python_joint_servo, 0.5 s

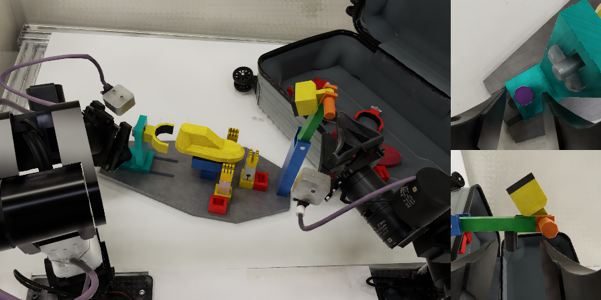R joints 86 56 18 46 57 -91, 175 -79 255, 87 48 8, -3 -11 99, 48. L joints 17 76 26 -1 47 40, 292 281 56, 63 -58 -52, -67 -74 1, 39. Camera -252 190 710, 63 -15 -76, -8 -99 13
right.servo_j([1.498, 0.981, 0.308, 0.803, 0.995, -1.596])
right.gripper.move(0.048)
left.servo_j([0.296, 1.329, 0.459, -0.010, 0.826, 0.705])
left.gripper.move(0.039)

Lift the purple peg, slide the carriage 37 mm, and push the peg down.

right.servo_j([1.485, 0.977, 0.279, 0.782, 0.994, -1.572])
